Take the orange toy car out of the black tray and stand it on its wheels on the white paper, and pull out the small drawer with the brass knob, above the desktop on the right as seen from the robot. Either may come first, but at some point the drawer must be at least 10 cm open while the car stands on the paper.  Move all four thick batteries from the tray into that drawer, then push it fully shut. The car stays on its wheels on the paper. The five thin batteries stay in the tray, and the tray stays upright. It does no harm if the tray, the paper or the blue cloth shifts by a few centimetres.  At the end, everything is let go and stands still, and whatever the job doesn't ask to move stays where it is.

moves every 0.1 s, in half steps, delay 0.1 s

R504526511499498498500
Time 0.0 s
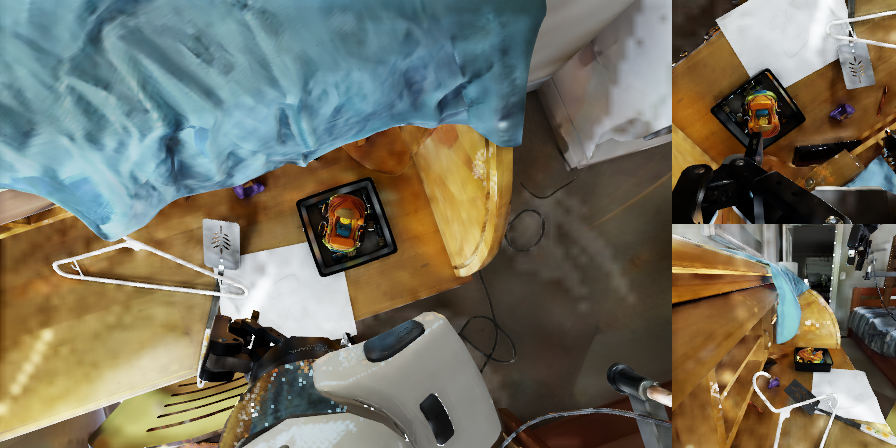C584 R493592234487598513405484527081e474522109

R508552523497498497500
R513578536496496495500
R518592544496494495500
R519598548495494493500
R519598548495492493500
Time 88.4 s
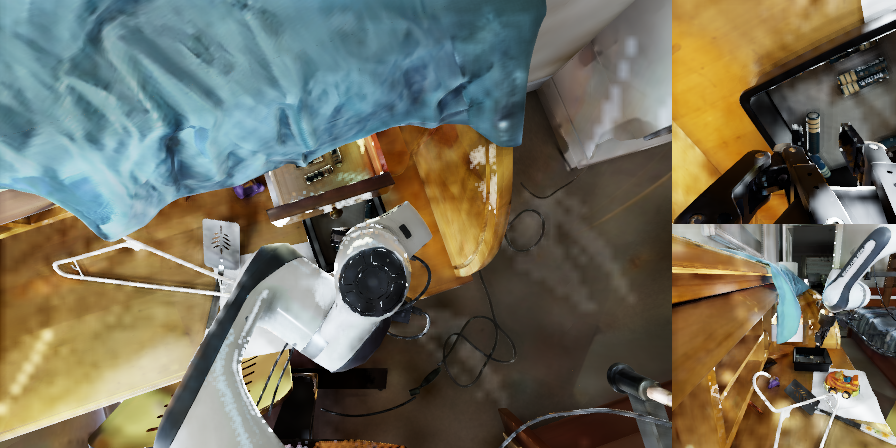C584 R518676264509597521402506516026e472542169

R508518523498506501500
R507514521498506501500
R507514519498506501500
R507514519498506501500
R508514516
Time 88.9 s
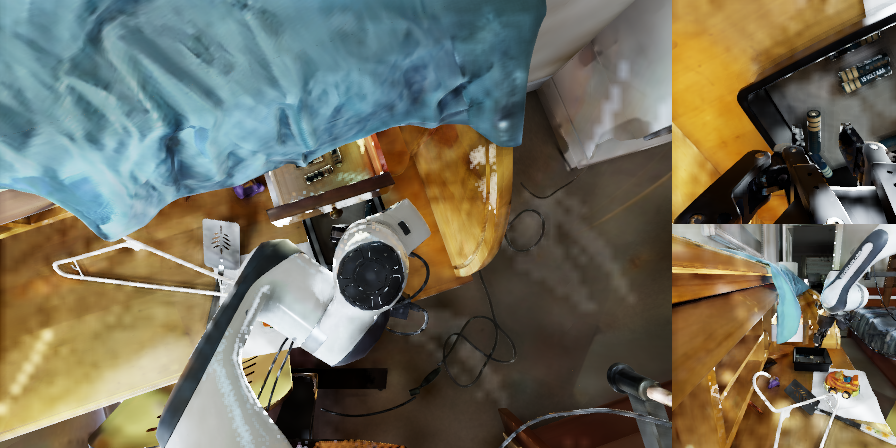C584 R518677265509597521402506518026e472544170

R506512511
R506506504
hold
R499496498
R497494497
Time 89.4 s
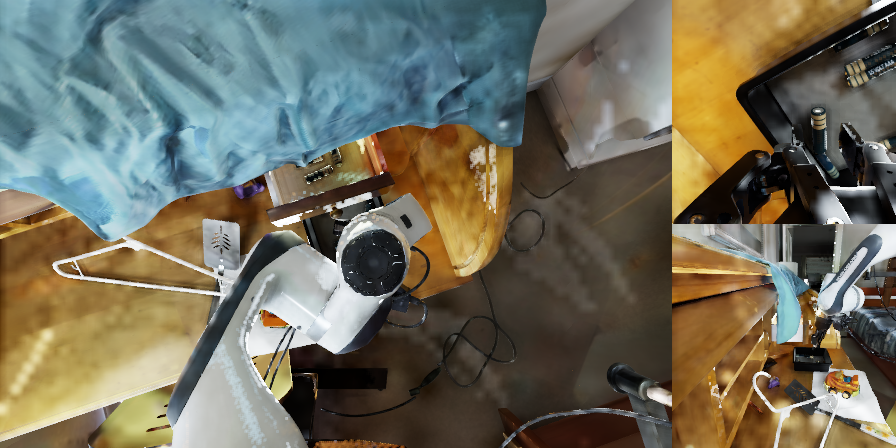C584 R519679267510598519402506520026e472546173

R497494497
R499496496
R499496496
R499496496
R499496496
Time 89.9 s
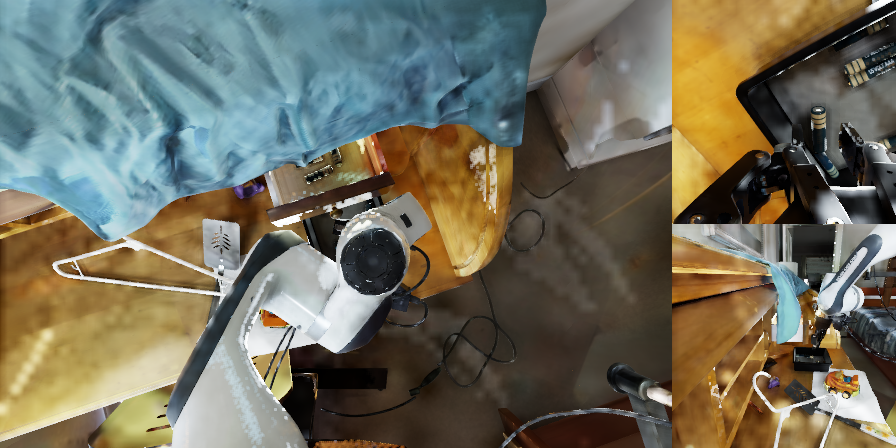C584 R519679267510598519402506520026e472546173

R499496496
R499496496
R499496496
R498496494
R498498494
R500500494
R500502494
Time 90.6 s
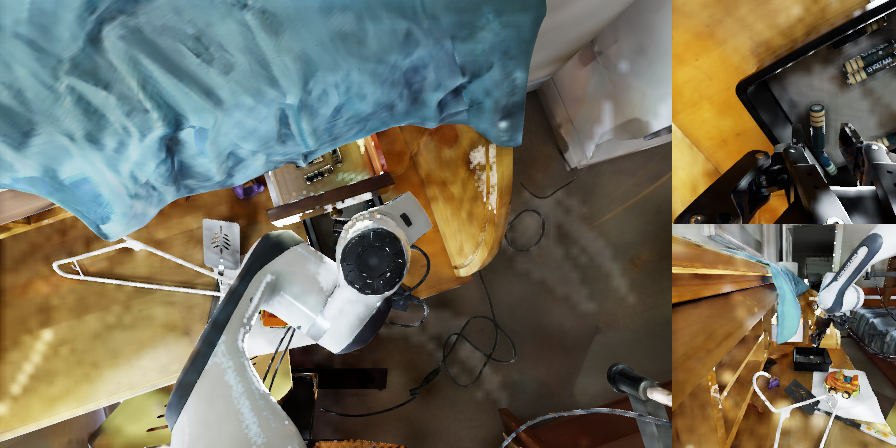C584 R519678268509598519402506519026e472546172

R501502496
hold
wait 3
R493514509
R486528516
R490544520
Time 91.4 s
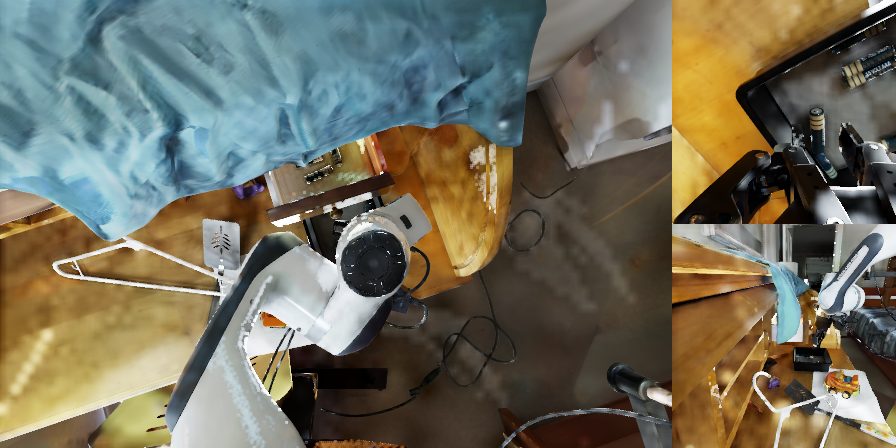C584 R519679267509598519402505519026e472546172

R499556522
R510550522
R516550528
R518546532
R514540533
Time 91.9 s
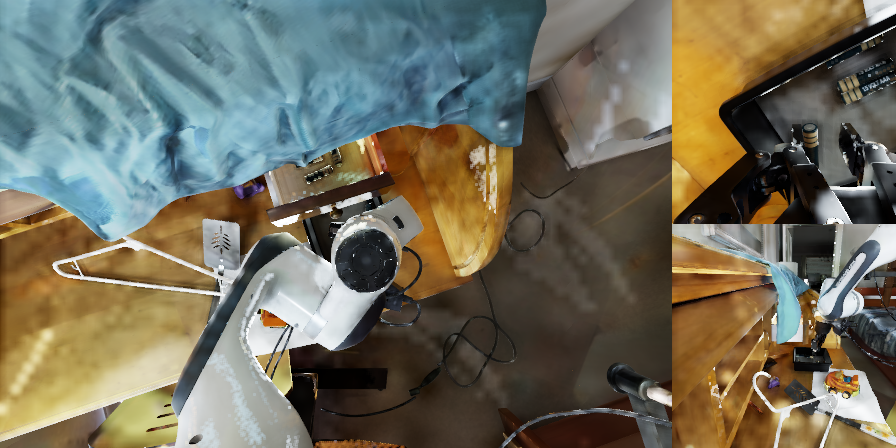C584 R517684266509598518402505519026e473548175

R512538532
R511536530
R508534529
R510534528
R510534528
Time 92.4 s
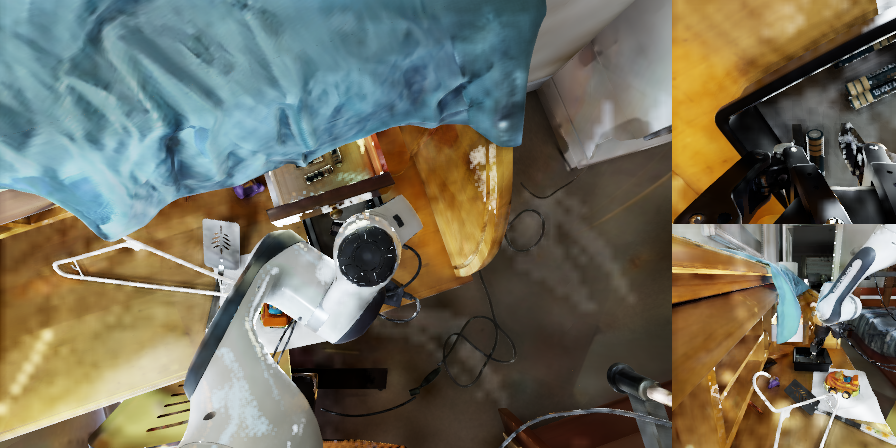C584 R518688267509598517402505519026e473551177

R510534528
R509530526
R508524527
R507520525
R507516525
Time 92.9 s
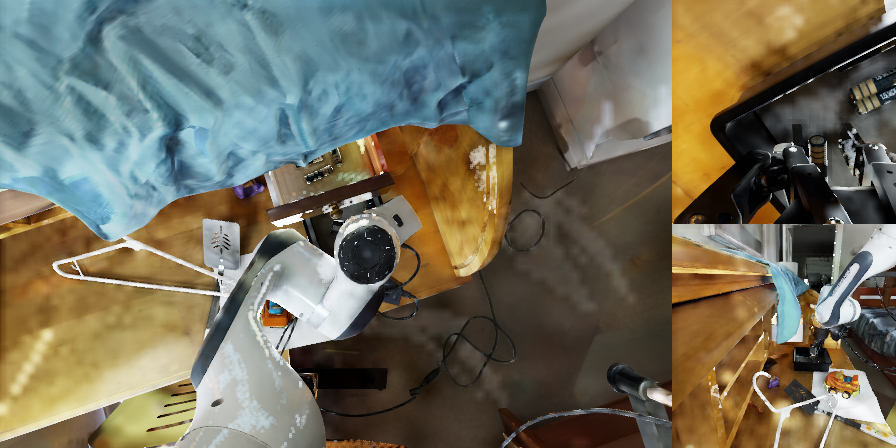C584 R518691268509598517402506520026e474553179

R507516525
R508516523
R507516521504498499475
R507514514502498499475
R505508509500498500478
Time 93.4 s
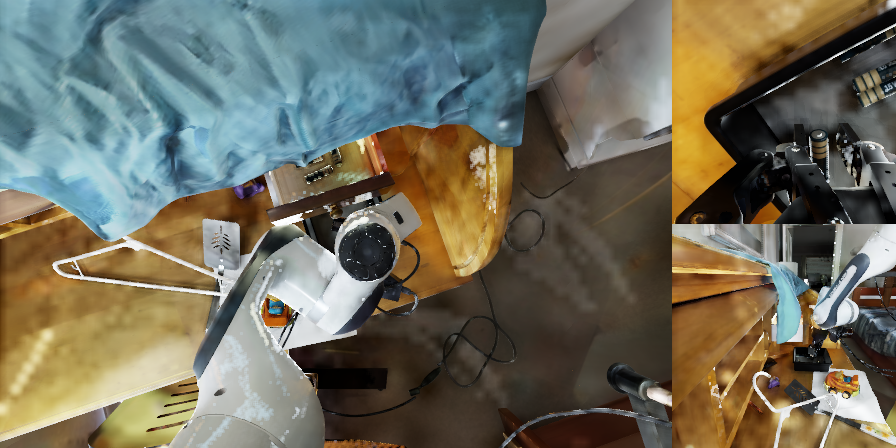C584 R519692270509598519402505520018e474554180

R503506501500498500486
R501506497498498501487
R500506494498500501487
R498506494
R498506494
